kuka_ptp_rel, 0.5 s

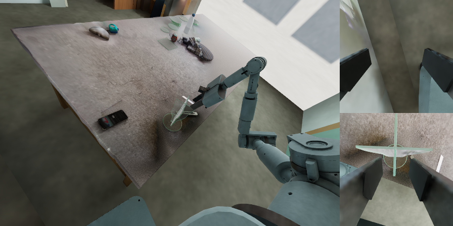R joints 154 -43 -75 -107 61 129 -26, 509 -531 236, 22 14 -97, 59 -81 1, 43. L joints -86 -89 102 -100 15 45 -17, 352 415 -249, 32 2 -95, -2 -100 -3, 88. Base. Head -37 60. Camera 295 -29 719, 33 -54 -77, -50 -80 34

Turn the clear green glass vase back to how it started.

R: PTP_REL {A1 -5.26, A2 -0.96, A3 0.09, A4 0.13, A5 -2.09, A6 -4.84, A7 -1.18}
R: GRIP(40.8)
